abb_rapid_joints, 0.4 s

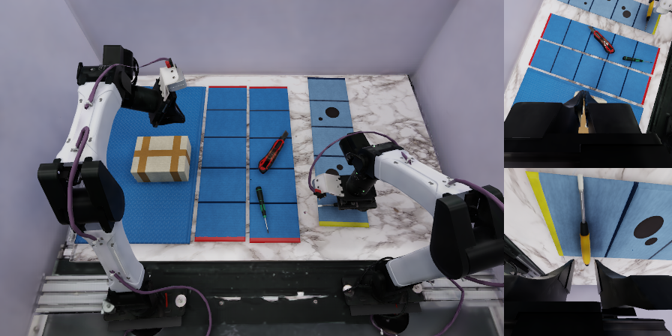R joints 12 86 52 -54 1 -77, 236 -289 48, 0 0 -100, 100 -2 0, 42. L joints 0 113 111 -66 52 63, 434 201 215, 23 -78 -59, -96 -28 1, 0. Camera -94 40 851, 49 -3 -87, -6 -100 0
T_ROB_R: MoveAbsJ [12.3,86.4,51.7,-54.0,0.8,-76.9], vmax, fine, tool0;
T_ROB_R: g_MoveTo 41.7;
T_ROB_L: MoveAbsJ [0.4,113.4,111.3,-66.0,52.0,62.9], vmax, fine, tool0;
T_ROB_L: g_MoveTo 0.0;

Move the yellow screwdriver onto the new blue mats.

T_ROB_R: MoveAbsJ [11.9,89.4,49.6,-49.2,0.7,-77.5], vmax, fine, tool0;
T_ROB_R: g_MoveTo 42.6;
